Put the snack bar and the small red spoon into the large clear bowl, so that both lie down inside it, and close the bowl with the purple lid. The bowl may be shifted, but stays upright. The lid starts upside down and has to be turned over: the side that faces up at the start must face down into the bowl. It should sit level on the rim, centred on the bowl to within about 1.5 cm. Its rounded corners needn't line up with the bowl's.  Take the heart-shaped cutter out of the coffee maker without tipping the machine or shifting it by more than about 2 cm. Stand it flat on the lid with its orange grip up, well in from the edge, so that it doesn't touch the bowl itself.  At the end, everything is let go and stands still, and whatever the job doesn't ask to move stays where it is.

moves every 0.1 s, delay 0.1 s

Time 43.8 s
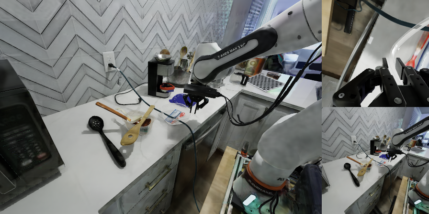C532 R548605410500600500406500533021e609493318

R491482517
R492491515
R493496514
R493498513
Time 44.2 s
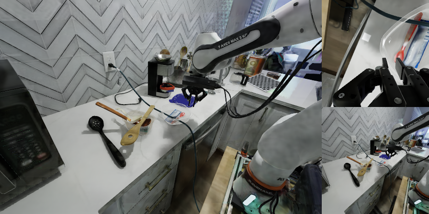C532 R546598414499600501406499533021e610493318

R493499513
R493498512
R493498512
R495499510
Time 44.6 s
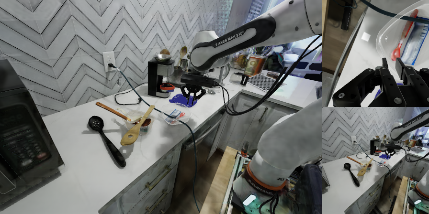C532 R544596416500600501406499533021e608492320

R496500508
R497502506
R498502505
R498502505
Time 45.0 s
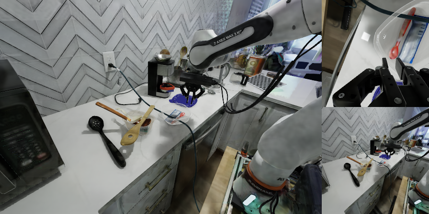C532 R543596417500600501406499533021e607492321

R499502504
R499502504
R498502503
R498501501
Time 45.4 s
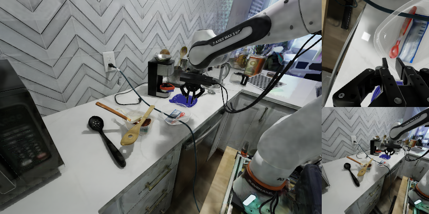C532 R543596418500600501405500531021e606492322

R498500499
R498500498
R499499498
R499499498
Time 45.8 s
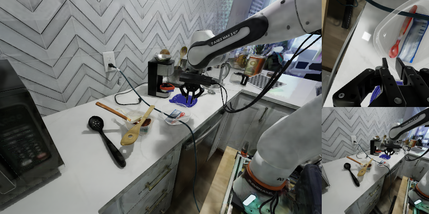C532 R543596419501600500405501531021e606492323

R499499498
hold
hold
hold
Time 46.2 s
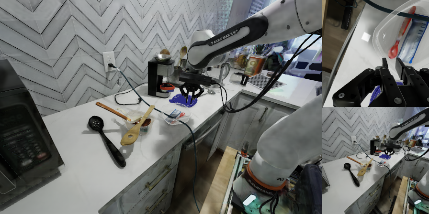C532 R543596419500600500405500531021e605492323

hold
R508503512500498503500
R515507524501496505500
R521511536501495507500
R523515544502495508500
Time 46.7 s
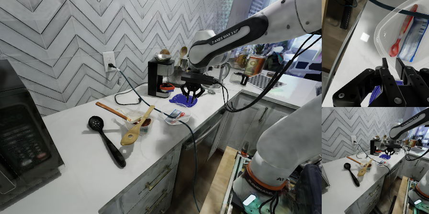C532 R545596421498600500404498529021e606492323

R523519547502494508500
R521520547502494507500
R520519548502494507500
R519518549502494507500
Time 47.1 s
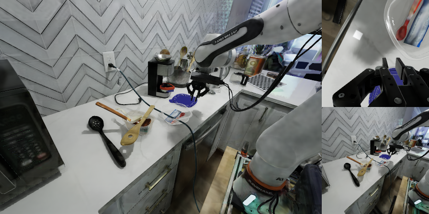C532 R553600432489599500403490523021e605491329

R519518550502493507500
R520518551503493507500
R521519552503494506500
R522520551503494506500
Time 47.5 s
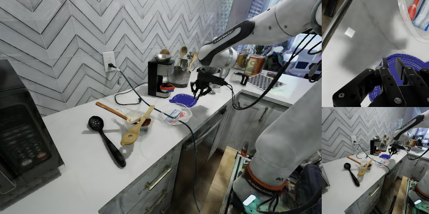C532 R560603444480598500403481516021e602492337

R523520552503494505500
R524520552503494505500
R523519550502494505500
R518517540502496503500
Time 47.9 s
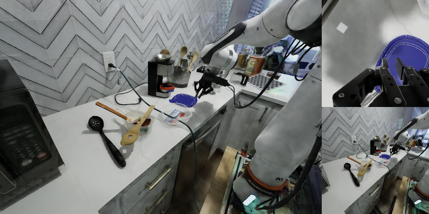C532 R566607456472596501404472509021e599493347

R516515534501496502500
R513514528500496501500
R512512525500497501500
R513511523500498501500
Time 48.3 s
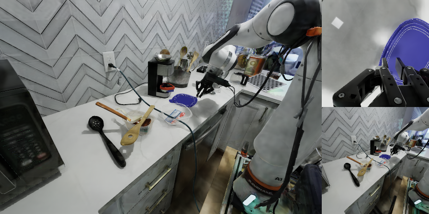C532 R570610465468595501405468505021e596496355

R512510520
R511509517500499500500
R510509515500499500500
R510509514
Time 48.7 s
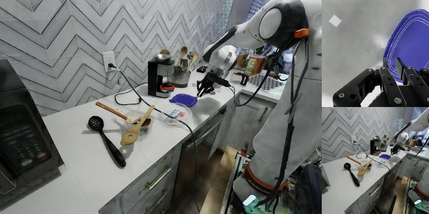C532 R572611469466594501406466503021e594497360

R511509513500499500500
R511509513
R509508510
R508508508
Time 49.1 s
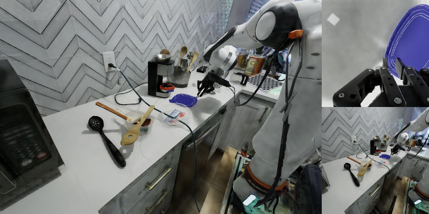C532 R573611472464593501407464501021e594498362

R506507506
R506507505
R506506504
R506506504
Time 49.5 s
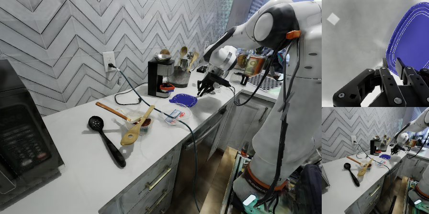C532 R574612473464593501407464501021e594499363

R505506503
R504505502
R501503502
R500501501
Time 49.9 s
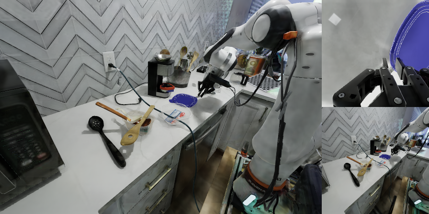C532 R575613473465594501406465502021e593500364

hold
hold
hold
hold
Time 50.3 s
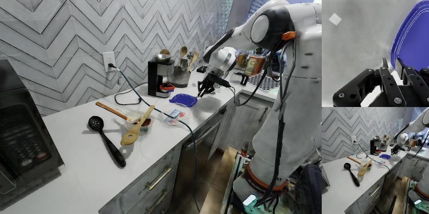C532 R575614474466594501406466501021e593500365

hold
R499502500500499500500
R498504501
R498505501500498500500
R497507502500497500500
R496509503500497500500
R496508503
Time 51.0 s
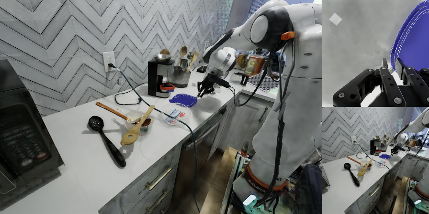C532 R575614474466594500406466500021e593500365

R495509503
R494509503
R495507503
R495508504
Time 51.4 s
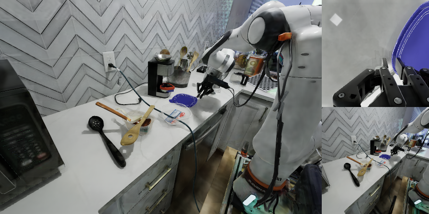C532 R574617474466594499406466499021e592501367

R494509504
R495508504
R495509504
R495510504
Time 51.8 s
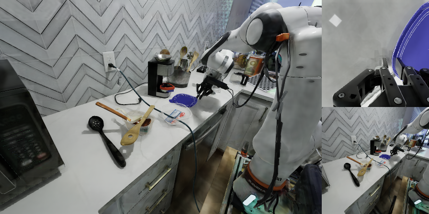C532 R573618473466594498406466498021e591502368

R495509505
R496510505
R497511504
R497510504
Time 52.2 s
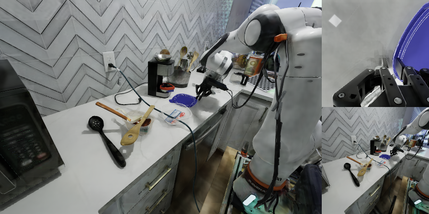C532 R573620474466594498406466498021e591502369

R498510504
R500500500500500500500
hold
hold
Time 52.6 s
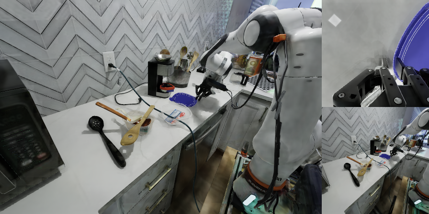C532 R573621474466594498406466498021e590502369

hold
R500502499500500500479
R500503499500500500479
R500503499500500500481
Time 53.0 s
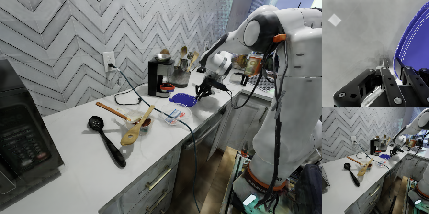C532 R573621474466594498406466498014e590502369

R501503499500500500491
R502504498
R502504498
R502497498
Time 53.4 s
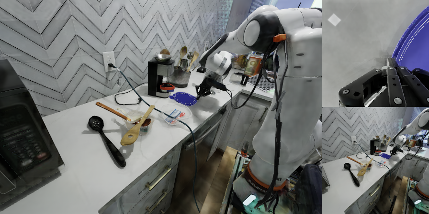C532 R572621474465594498406465498002e591502369

R502491499
R506476495
R510461492
R516451485
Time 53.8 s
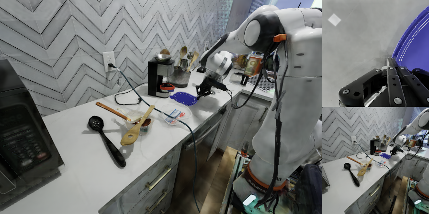C532 R573620474466594498406466498002e591502368

R521445480
R517456481
R510471483
R504485486
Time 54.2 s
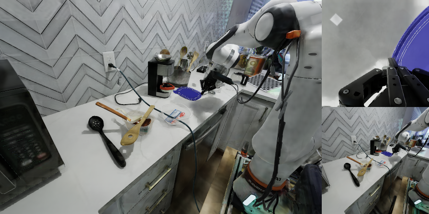C532 R578608472465594499406465497002e595499363

R500494488
R500497490
R499496492
R498494495
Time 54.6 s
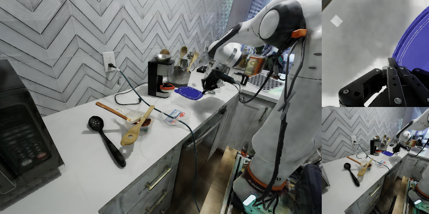C532 R579607470466594498406466498002e596497360

R499494497
R500496499
R501498500
hold
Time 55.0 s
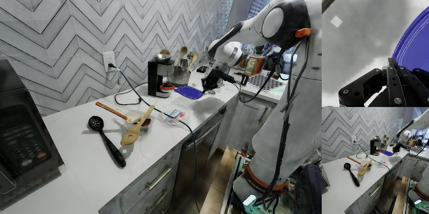C532 R578605469466594498406466498002e596497359

R501502501
R500502501
R500502501
R500501502
R500501502
R500501502
R500501502
R500501502
R500501502
R500501502
R500501502
R500501502
R500501502
R500501502
R493499489
R486498476
R481496465500500499499
R477493455
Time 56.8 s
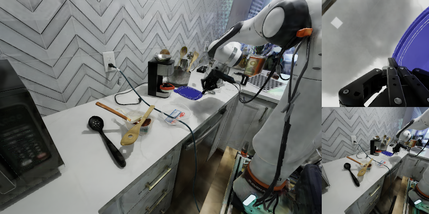C532 R577606467466594497406466498002e597496357

R475490450502501499499
R476488449
R477488447503502500499
R478488446503502500499
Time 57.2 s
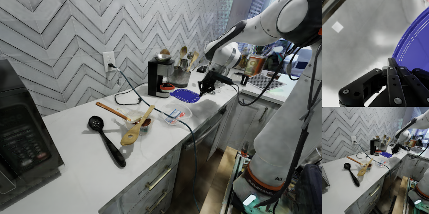C532 R569605456468595496405468497002e599494349

R479489447502502500499
R478490447
R478490448503501500499
R479491450503501499499
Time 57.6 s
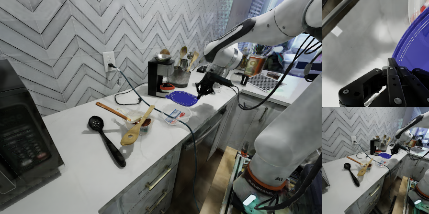C532 R562603443469595495405469497002e603492338

R479492450503501499499
R479492449503502499499
R481492452503502500499
R486500461503502500499
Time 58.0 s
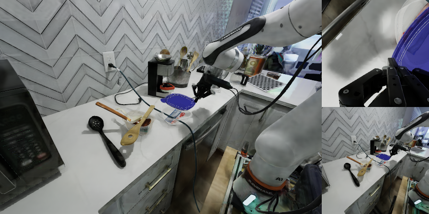C532 R555602430471595495404471497002e607491328

R491507470503502500499
R497512480503502500499
R499514488503502500499
R500511493
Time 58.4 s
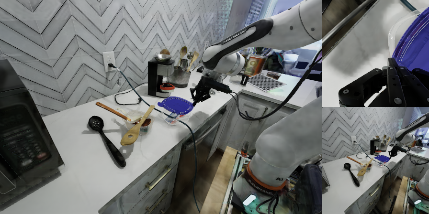C532 R552604422471596496404471497002e609492322

R500508495
R499505496
R498504497
R498503497501501501515
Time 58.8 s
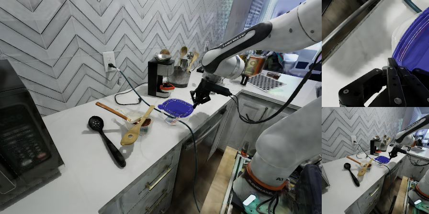C532 R552606421472596497404472497002e610492322

R498502498501501501515
R498501498501501501513
R498501498
R498501498
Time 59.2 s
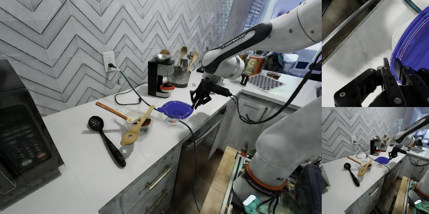C532 R552607421472596497404472497016e610492322

R498501498
R498501498
R497500498
R497499498
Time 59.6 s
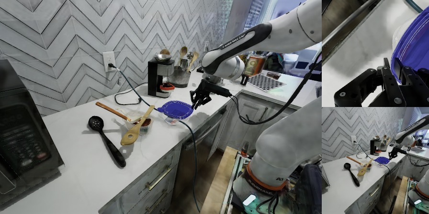C532 R552607421472596498404472497016e609492322

R498498498
R499498498
R501493499
R503489499
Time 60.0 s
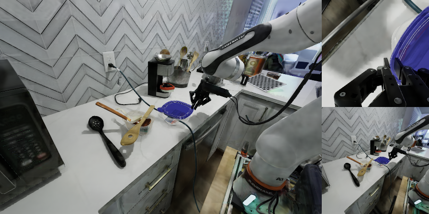C532 R551607421471596498404471497016e610492322

R506480499
R509473499
R513467498
R516463500
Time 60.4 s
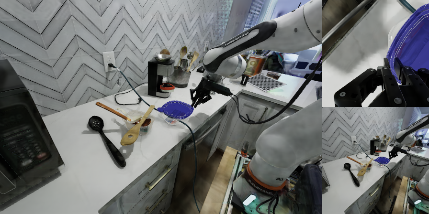C532 R551603421469595499405469498016e611493319

R515472501
R514482501
R512492501499499497500
R511498501498499496500
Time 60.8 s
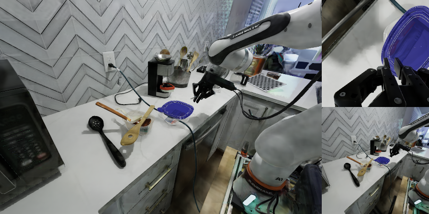C532 R553595421468595500405468498016e614494314

R510499501498499496500
R510500501498499496500
R508499502499499497500
R505498503
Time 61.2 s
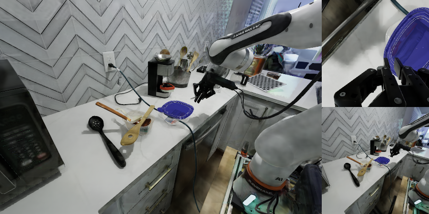C532 R554595420470595499405470498016e614494314

R503499503
R501500502
hold
R499502501
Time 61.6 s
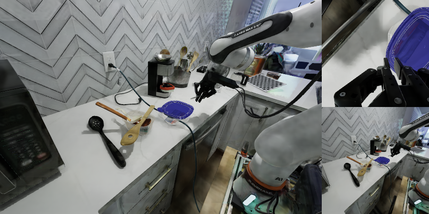C532 R555595421471596499404471497016e614494314

R499502501
R499501501
hold
hold
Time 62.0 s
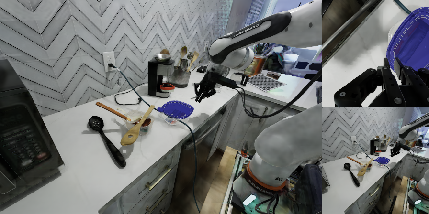C532 R555595421471596498404471497016e613494314

hold
hold
hold
R499502501499499508538
R500505502498498516538
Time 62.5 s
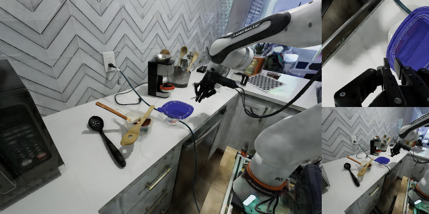C532 R555595421471596498404471497017e614493315

R499507503497496523536
R499510503497496527527
R498511502497496528518
R497511501497495528509
